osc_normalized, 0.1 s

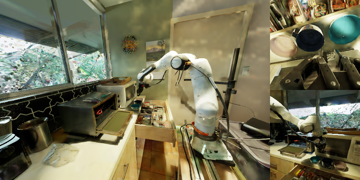R 594 -358 163, 31 -7 -95, 20 98 -1, 31. Camera 239 658 480, 36 -91 -23, -93 -36 -5

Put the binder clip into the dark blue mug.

[-0.004, -0.039, -0.024, 0.001, 0.001, 0.017, 1.00]
